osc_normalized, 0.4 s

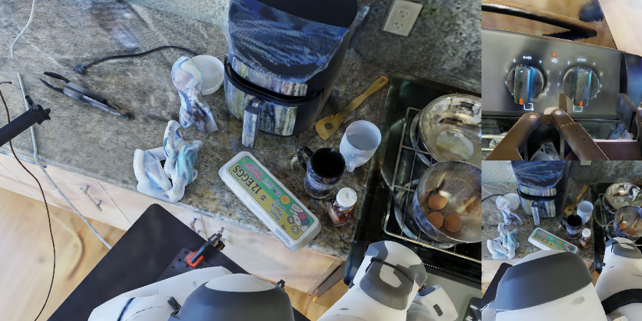R 329 -320 35, 44 14 -89, -31 95 0, 53. Camera 9 -141 1040, 35 25 -90, 59 -81 0

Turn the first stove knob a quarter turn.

[0.057, 0.008, -0.109, 0.000, 0.000, 0.000, -0.21]
